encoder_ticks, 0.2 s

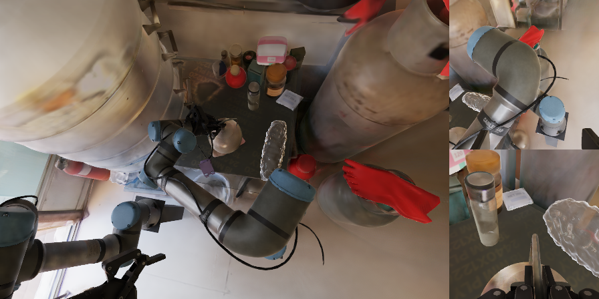R joints -24 -101 -96 -104 51 127, 452 -38 770, 41 -65 -64, -79 -61 10, 13. L joints -178 -72 -63 -95 109 -8, -35 -80 1245, 33 -62 -71, -93 -33 -15, 88. Camera 126 -215 1715, 22 15 -96, 17 -98 -11
1774,898,955,862,2625,3491,13,20,1229,1328,970,3285,1960,88

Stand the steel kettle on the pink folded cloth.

1776,892,942,878,2626,3493,0,20,1229,1328,970,3285,1960,88
